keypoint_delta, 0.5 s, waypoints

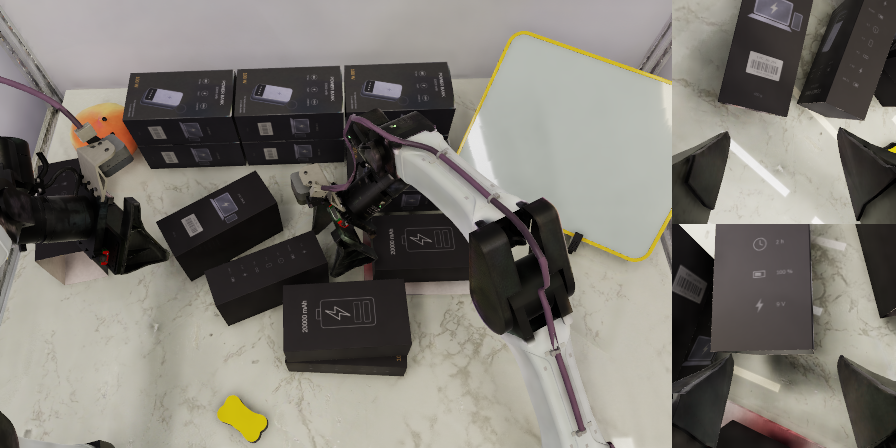R -32 788 371, -74 55 -39, -37 15 92, 84. L -285 688 345, 66 64 40, 69 -30 -66, 86. Camera 850, -2 89 47, 100 2 0

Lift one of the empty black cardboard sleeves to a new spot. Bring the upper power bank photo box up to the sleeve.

R509491506502504498483476502 L536522550471548471501484520
